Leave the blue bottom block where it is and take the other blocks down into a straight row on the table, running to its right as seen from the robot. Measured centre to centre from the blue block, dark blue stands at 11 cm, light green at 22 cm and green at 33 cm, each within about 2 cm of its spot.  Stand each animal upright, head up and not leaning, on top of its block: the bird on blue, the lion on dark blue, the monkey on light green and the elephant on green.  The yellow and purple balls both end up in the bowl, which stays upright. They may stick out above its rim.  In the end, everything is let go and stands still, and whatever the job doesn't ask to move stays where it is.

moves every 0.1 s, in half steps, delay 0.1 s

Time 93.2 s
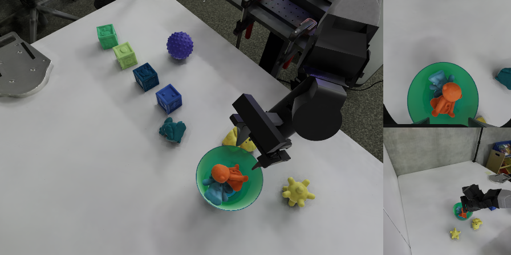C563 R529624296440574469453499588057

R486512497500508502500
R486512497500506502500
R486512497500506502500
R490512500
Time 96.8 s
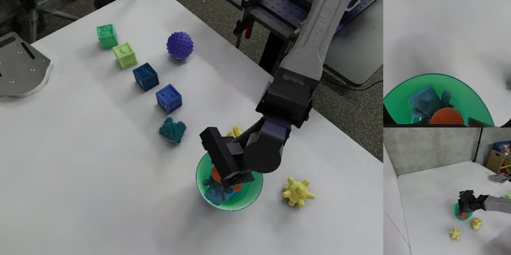C563 R516645292439575474458498591057

R501494494
R501494494
R499494496
R499494496
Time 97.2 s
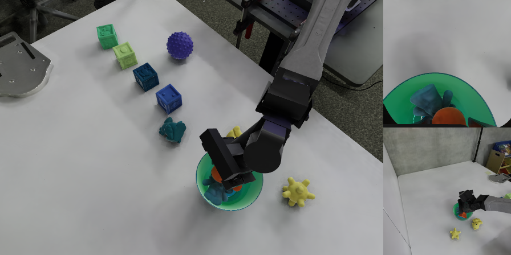C563 R517645292440575473456498590057

R499494498
R499496498
hold
hold
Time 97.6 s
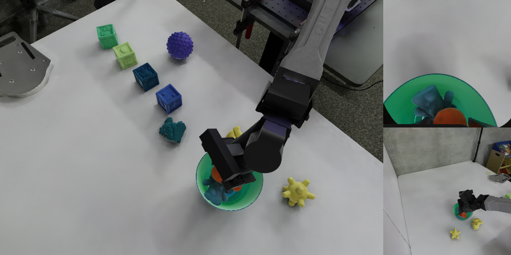C563 R517644291440575472456498590057

R500498500500500500495
R500498500500500500495
R500498500500500500490
R500498500500500500490
R500498500500500500495
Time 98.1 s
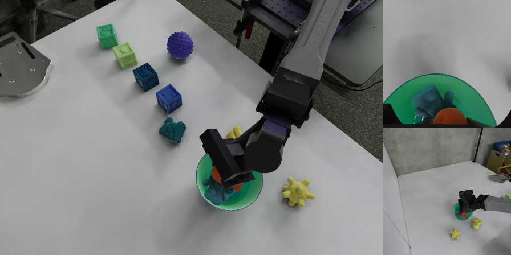C563 R517644291440575472456498590047

R500498500500500500490
R500498500500500500495
R500498500500500500495
R500498500500500500490
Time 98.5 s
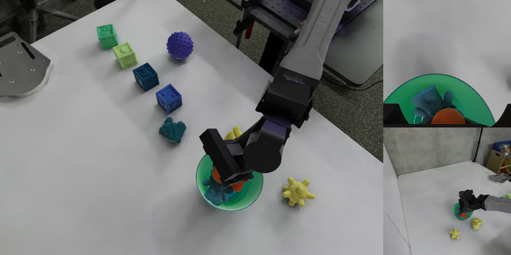C563 R517644291440575472456498590043

R500498500500500500495
R500498500500500500495
R500498500500500500495
R500498500500500500505
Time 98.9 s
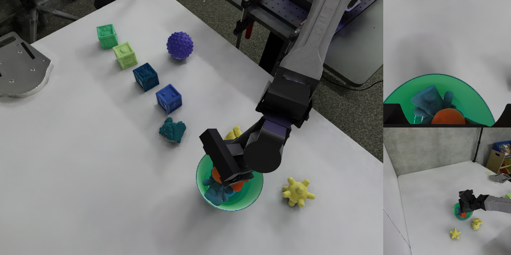C563 R517644291440575472456498590042

R501490496498500501500
R504480491
R505470487495498503500
R507460481493498504500
R509454481493498504500
R510446482493498504500
